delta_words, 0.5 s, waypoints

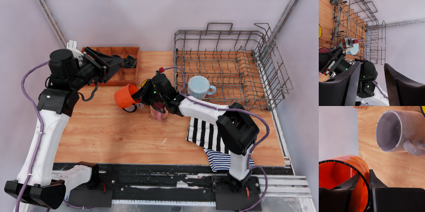R -123 784 507, -73 43 53, 53 85 3, 9. L -155 544 488, 49 25 83, 39 -92 4, 42. Camera 948, -1 86 50, 100 2 0

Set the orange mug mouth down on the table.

R right 42 up 82 away 13 tipnear 6 cw 9 tipleft 22 close 9 L close 1
